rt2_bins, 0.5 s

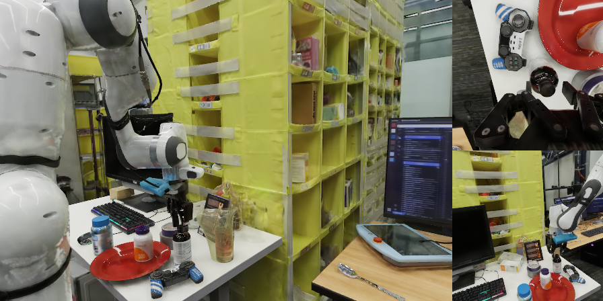R 473 102 133, -1 -1 -100, 35 94 -1, 57. Camera -182 -480 496, 85 51 -13, 51 -86 -4

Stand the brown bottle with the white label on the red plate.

0 128 127 128 128 128 128 91
